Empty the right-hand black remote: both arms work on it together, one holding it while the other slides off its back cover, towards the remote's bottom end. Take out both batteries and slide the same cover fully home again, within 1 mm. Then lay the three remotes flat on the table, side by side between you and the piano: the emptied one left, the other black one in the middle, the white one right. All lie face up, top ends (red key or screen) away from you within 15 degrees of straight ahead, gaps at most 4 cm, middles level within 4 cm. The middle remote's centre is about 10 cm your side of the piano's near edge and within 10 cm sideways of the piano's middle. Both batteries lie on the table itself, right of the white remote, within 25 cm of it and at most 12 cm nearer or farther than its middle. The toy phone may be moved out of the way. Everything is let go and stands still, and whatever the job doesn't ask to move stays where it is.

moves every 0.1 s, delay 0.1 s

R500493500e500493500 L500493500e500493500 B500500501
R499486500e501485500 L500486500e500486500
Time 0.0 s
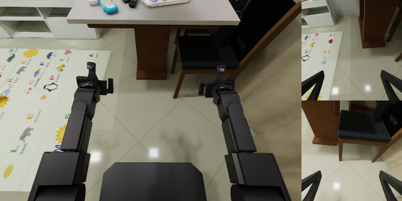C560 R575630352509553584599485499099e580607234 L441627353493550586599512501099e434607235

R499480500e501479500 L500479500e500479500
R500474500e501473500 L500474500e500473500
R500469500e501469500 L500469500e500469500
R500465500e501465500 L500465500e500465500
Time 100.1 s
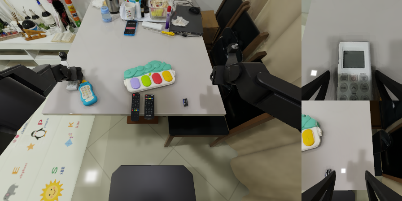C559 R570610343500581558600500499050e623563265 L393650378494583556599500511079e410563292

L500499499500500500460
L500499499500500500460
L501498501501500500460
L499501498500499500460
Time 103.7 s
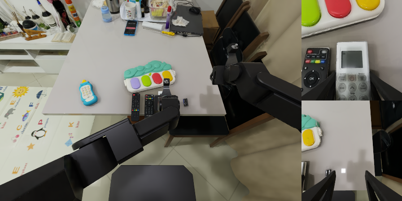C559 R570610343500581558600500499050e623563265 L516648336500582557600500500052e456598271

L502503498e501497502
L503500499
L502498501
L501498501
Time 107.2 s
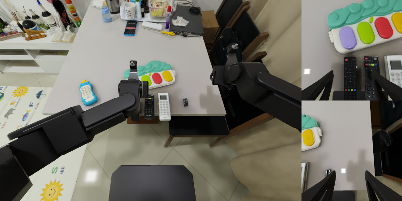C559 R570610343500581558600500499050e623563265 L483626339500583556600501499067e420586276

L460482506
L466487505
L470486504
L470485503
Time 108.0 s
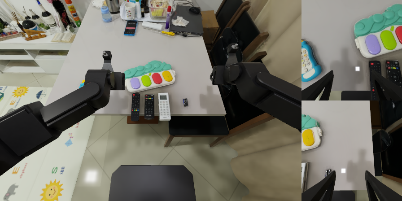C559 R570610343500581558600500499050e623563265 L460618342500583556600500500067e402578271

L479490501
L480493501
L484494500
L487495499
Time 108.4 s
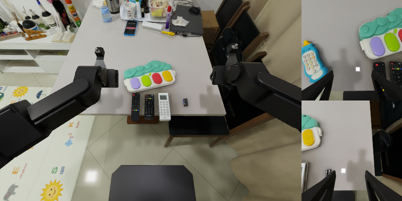C559 R570610343500581558600500499050e623563265 L454616344500582557600500500067e398576269

L488496498
L489496498
L489496498
L489497498
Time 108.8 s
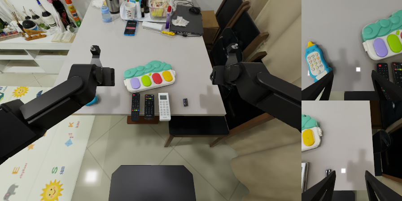C559 R570610343500581558600500499050e623563265 L451614344500582557600500500067e396574268

L490497498
L493498497
L496499496
L497500496
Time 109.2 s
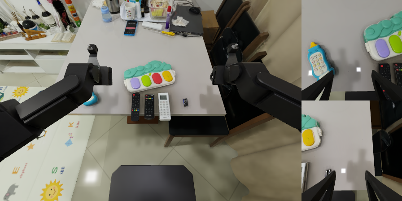C559 R570610343500581558600500499050e623563265 L449614345500582557600500500067e394573267

L497500496
L497500496
L497500497
L498499499
hold
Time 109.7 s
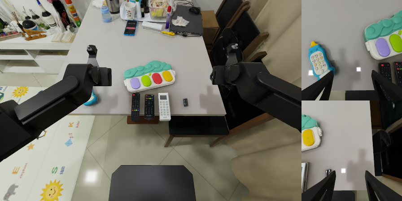C559 R570610343500581558600500499050e623563265 L448614344500582557600500500067e394573267

hold
hold
hold
hold
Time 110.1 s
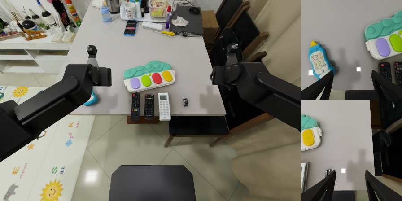C559 R570610343500581558600500499050e623563265 L448614344500582557600500500067e394573266

hold
hold
hold
hold
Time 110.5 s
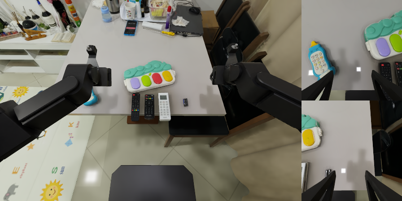C559 R570610343500581558600500499050e623563265 L448614344500582557600500500067e394573266

hold
hold
hold
hold
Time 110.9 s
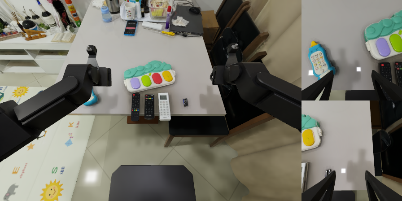C559 R570610343500581558600500499050e623563265 L448614344500582557600500500067e394573266

done
